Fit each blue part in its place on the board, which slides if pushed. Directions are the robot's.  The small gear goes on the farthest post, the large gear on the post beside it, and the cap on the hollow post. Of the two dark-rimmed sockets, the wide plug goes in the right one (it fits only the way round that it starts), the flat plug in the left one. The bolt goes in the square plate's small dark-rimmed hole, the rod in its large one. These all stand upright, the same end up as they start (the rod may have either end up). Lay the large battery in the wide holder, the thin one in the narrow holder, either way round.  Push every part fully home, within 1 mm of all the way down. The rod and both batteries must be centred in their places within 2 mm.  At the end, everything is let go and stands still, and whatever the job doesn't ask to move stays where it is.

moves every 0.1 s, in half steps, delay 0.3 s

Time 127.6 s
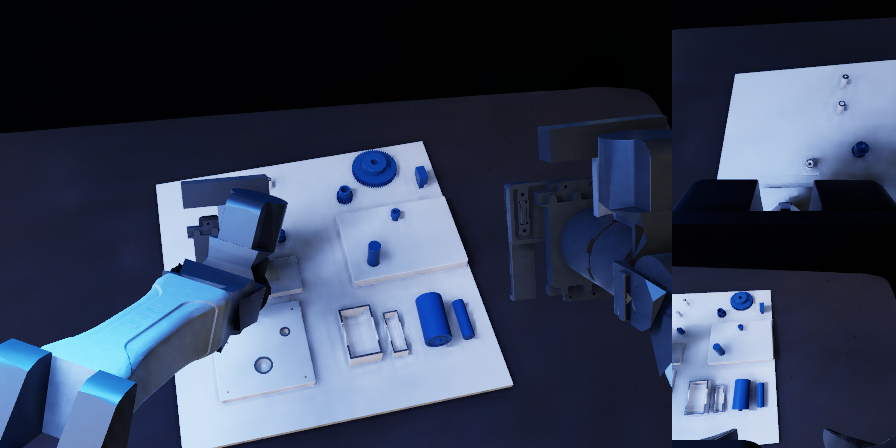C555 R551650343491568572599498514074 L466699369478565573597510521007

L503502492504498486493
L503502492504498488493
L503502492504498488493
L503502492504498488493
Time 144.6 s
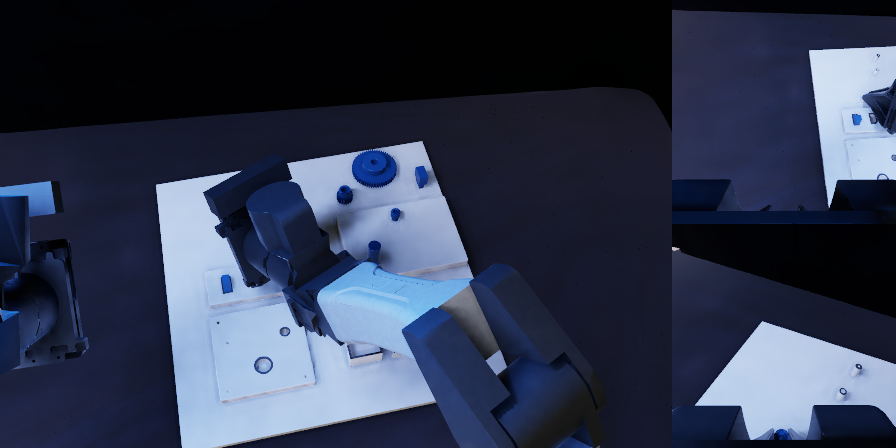C555 R469698380446546571580500561011 L436660329490578562599500517023

R500502500495500495491
R500506502493500493491
R500508502491500492491
R500510502491500492491
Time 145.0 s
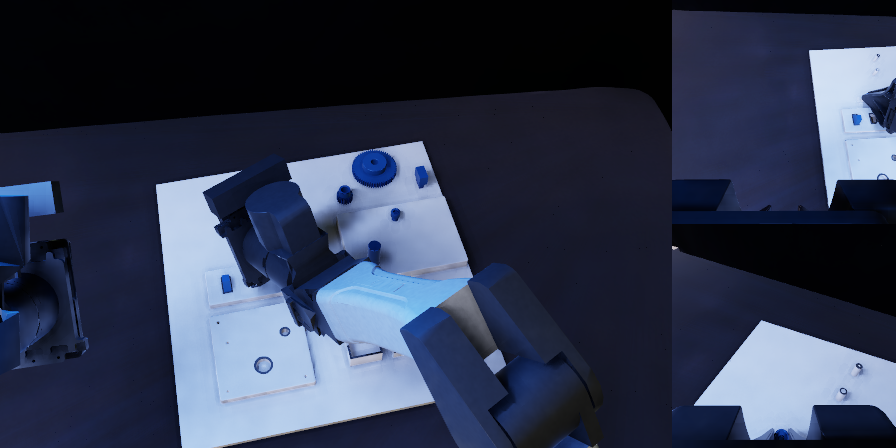C555 R469699380446546571580500560011 L436660329490578562599500517023

R500508502493500493490
R500508500
R500508500
R500506502
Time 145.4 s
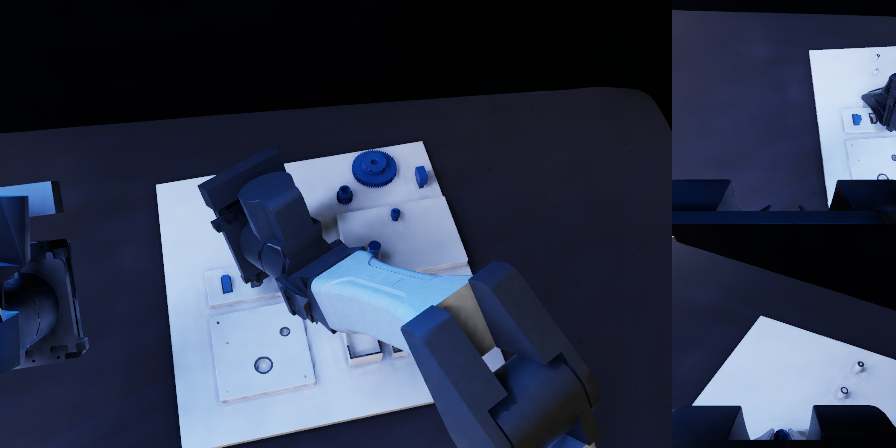C555 R469699380448551568580500560011 L436660329490578562599500517023

R500506502
R502506500
R502506500
R500506500
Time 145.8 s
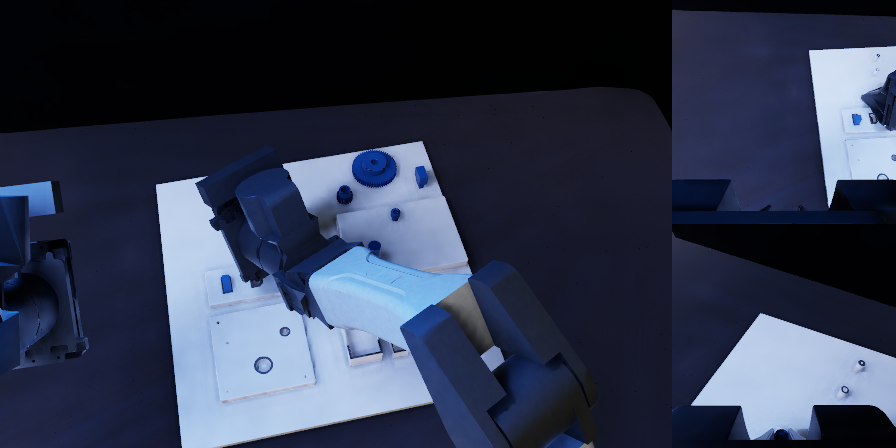C555 R469699380449553568580500560011 L436660329490578562599500517023

R500504500
R502504502
R502504502
R502504500
R500504500
R500498502
R498492500
R498492502500500500516
R498492502500500500516
R500492502500498500515
R498484498
R496474499
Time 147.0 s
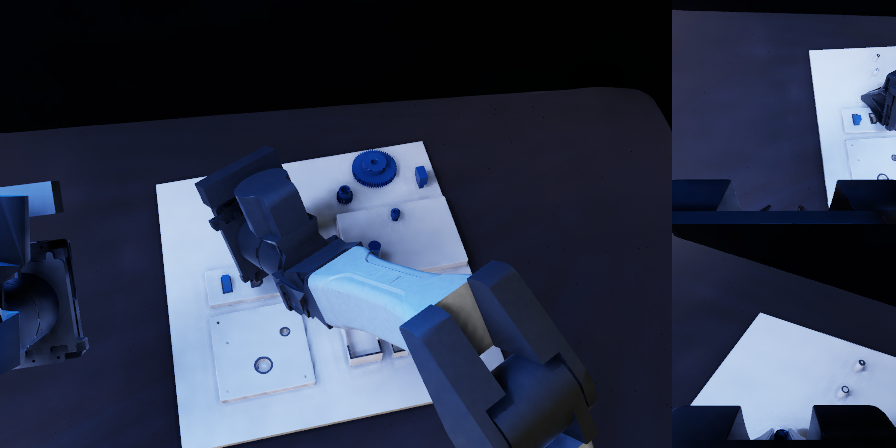C555 R469700380449553568580500560020 L436660329490578562599500517023

R494472499
R496474499
R491426505507498507500
R488376512513498510500
R508348524514504512500
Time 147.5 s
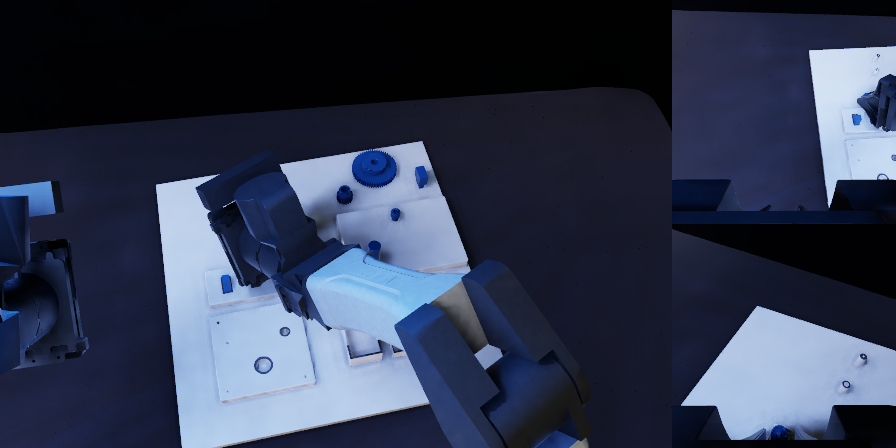C555 R470702380450555567580500560025 L436660329490578562599500517023

R529332535518508515500
R557374537513512510500
R582432542505516505500
R597482540498518500500
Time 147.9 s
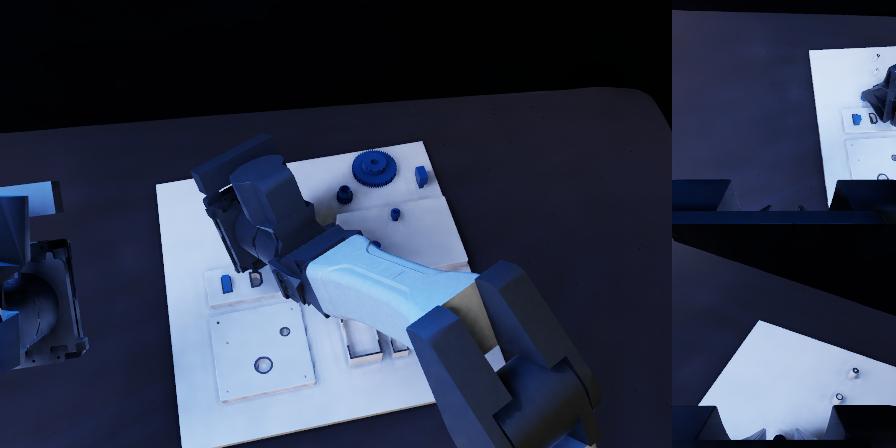C555 R469692381450552569580500559025 L436660329490578562599500517023

R575508522494514497500
R568502517496512499506
R568494519500512500506
R579490525500514500500
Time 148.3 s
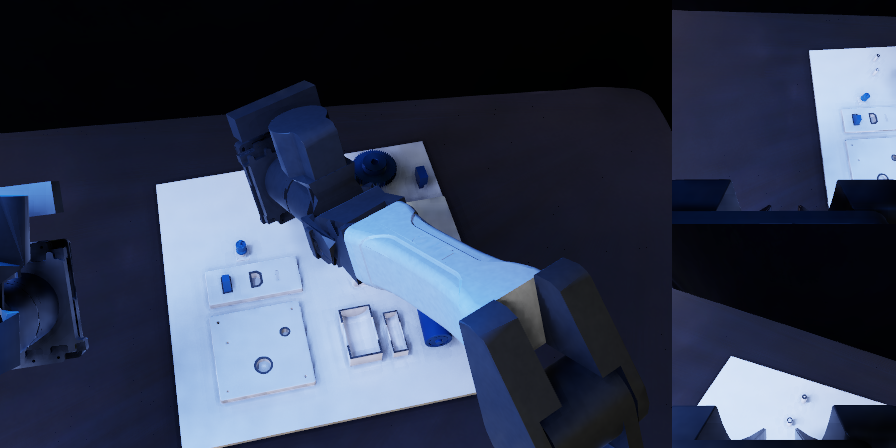C555 R478679389453546575585500553025 L436660329490578562599500517023

R566486519502512500500
R570482531504512503500
R567480539506512503500
R564478545508512503500
